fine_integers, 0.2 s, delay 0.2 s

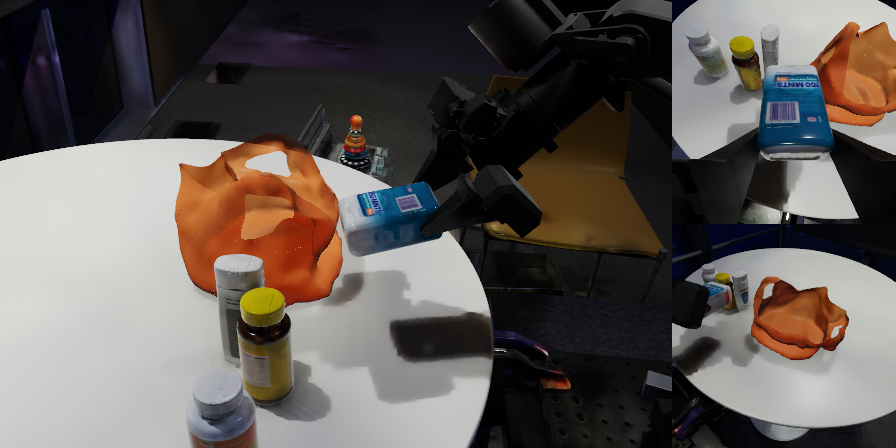R 324 -57 145, 70 12 -71, 24 -97 7, 53. Camera 357 527 474, 8 -85 -51, -100 -10 0
32447,-5698,14513,-28508,-3834,-11940,5297

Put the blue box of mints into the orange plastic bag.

36455,-14555,18292,-29534,-3498,-10759,1270
